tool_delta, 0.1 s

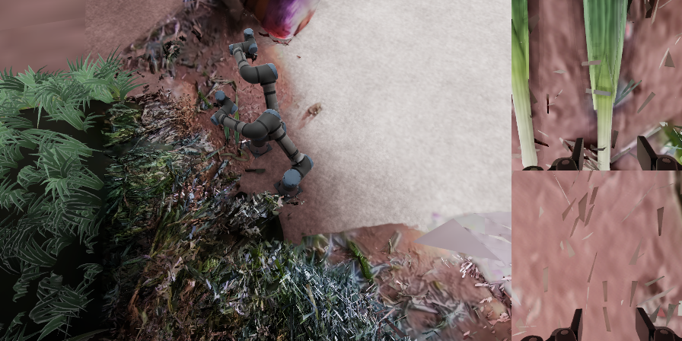R -55 1842 1817, 0 100 -1, -100 0 2, 51. L -280 1882 1374, -6 93 37, -99 0 -17, 51. Camera 1993, 0 92 39, 100 0 0

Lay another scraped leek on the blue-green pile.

R500500500500500500499 L500499550500499500499
